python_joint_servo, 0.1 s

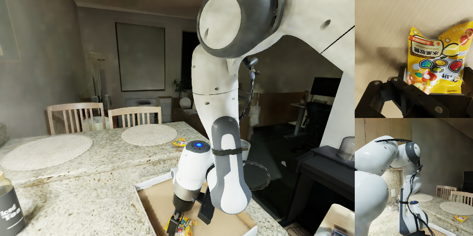R joints 17 50 -14 -134 -47 200 26, 447 102 6, 15 9 -98, -51 86 0, 90. Camera 101 361 555, 77 -56 -30, -58 -81 2
arm.servo_j([0.299, 0.873, -0.239, -2.333, -0.820, 3.486, 0.462])
arm.gripper.move(0.090)

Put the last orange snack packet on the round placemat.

arm.servo_j([0.299, 0.865, -0.239, -2.340, -0.820, 3.485, 0.463])
